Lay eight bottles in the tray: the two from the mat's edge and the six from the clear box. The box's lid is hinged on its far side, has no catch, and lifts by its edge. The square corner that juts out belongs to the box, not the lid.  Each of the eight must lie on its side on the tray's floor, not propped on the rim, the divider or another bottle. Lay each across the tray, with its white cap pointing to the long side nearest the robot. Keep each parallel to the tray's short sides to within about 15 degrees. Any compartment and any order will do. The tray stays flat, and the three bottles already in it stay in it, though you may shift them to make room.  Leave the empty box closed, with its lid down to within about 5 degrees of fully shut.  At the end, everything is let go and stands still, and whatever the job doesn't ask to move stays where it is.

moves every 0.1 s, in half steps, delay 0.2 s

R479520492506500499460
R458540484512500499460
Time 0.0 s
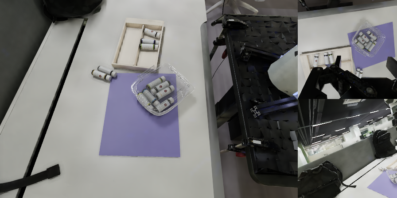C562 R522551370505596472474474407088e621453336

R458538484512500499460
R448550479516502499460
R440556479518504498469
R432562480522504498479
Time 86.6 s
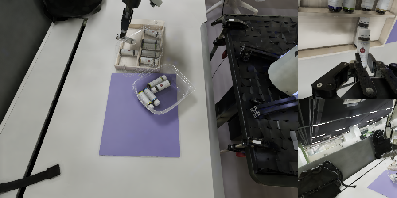C562 R471621385468587463501461408021e561483361

R503492494
R503494494
R506496495
R508500497
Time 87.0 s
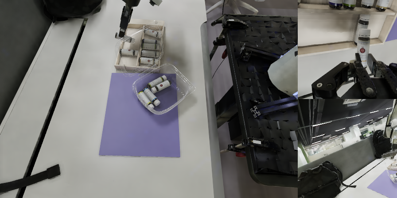C562 R470620385467587463502461408021e562482361

R508502497
R508502499
R504500500
hold
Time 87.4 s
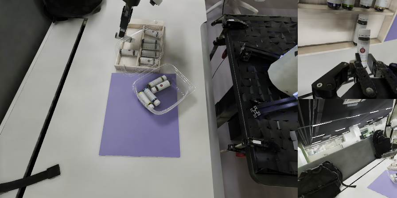C562 R471620384467587462502461408021e562482361

hold
hold
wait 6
R502520502500498500490
R503536506
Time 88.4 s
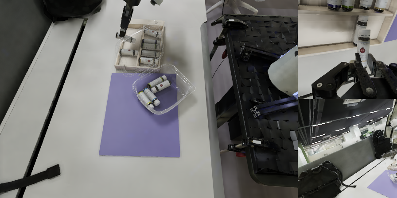C562 R471620384468587463502461408021e562482361

R503550506
R499562508
R497558508
R491548513
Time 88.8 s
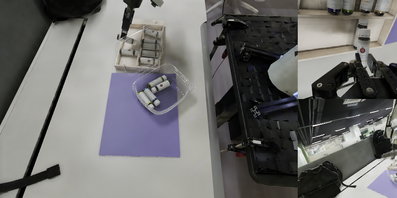C562 R474624383469587461502460408021e561483362

R494534517505498506490
R497522516505498506490
R499518516504500502490
R503516516504500498490
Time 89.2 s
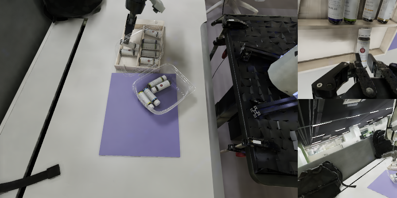C562 R475627383470587461502459409021e560485362

R503520512503500488490
R501524510502500478490
R497532506499498468490
R489536507498498462490
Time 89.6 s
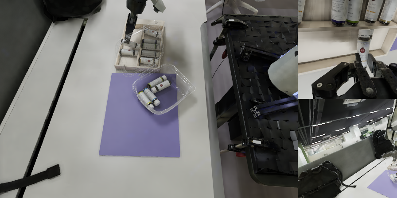C562 R476628384474588461500460409021e559486361

R489538509499498470490
R489542511500498474490
R489544513500500480490
R489544515500500480490
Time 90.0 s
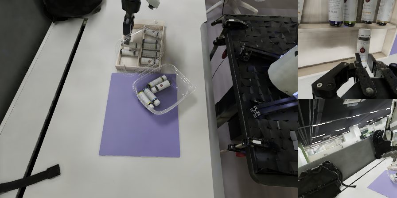C562 R475629383486590460495459409021e556489359

R489546515500500480490
R489542515500498482490
R489536513503498488490
R491530513503498492490
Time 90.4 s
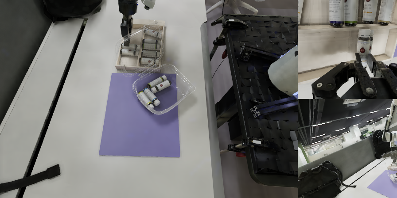C562 R475632383492591459491458410021e553492359

R493526511503498494490
R495522509501498494490
R495522509
R495520509
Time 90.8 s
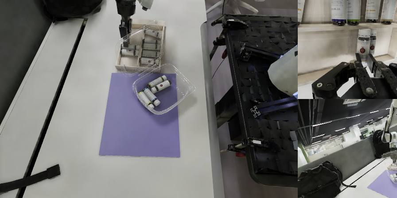C562 R474633384494591459491459409021e552495359

R497514506
R496508504
R496504504
R496504504
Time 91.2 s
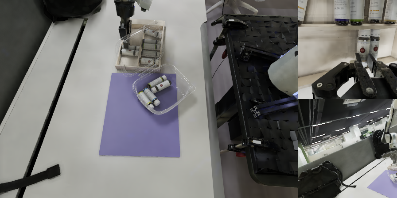C562 R474635384497591459491459409021e551497360

R496504504
R496504504
R496504504502502502514
R496504504502502502513
R496504504502502502513
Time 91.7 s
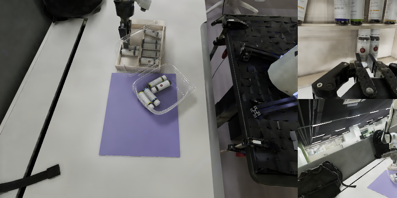C562 R474635384497591459491459409021e550497360

R498504504
hold
hold
R500496500
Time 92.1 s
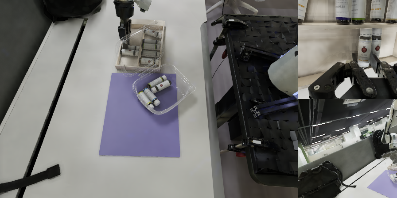C562 R474636385497591460490459409033e550498360

R502496498
R502496498
R502496498
R502496496
R505470508
R506444520
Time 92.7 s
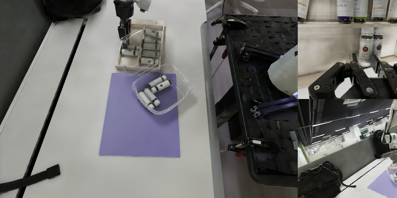C562 R473636385496592460490460409033e551497360

R509416529498514500500
R515396535498528500500
R533394527496540498500
R545398514492546499500
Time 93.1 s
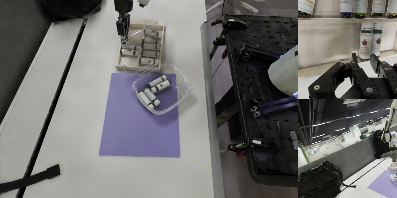C562 R472627391492592462483462409033e554492360

R560410496492552499500
R569422488492554501500
R584436476494554501500
R593444467496554500500
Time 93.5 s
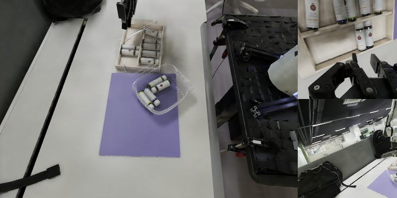C562 R477616394484592463464460416033e560483359

R577458469496540500500
R579458465496540502500
R581458464496544502500
R566464470498536502500
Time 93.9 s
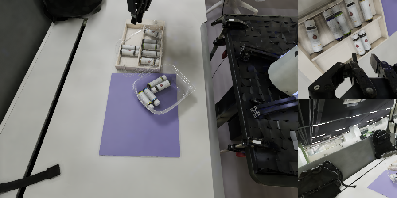C562 R489611392475591467445459428033e570472354

R573462467498538502500
R577458467498542502500
R564462470496536502500
R569458467496538502500
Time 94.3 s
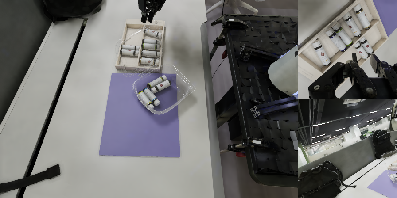C562 R498608390470591472433459438033e577466351

R573456467496542504500
R558462471498536504500
R561462464496540504500
R563460460497544506500
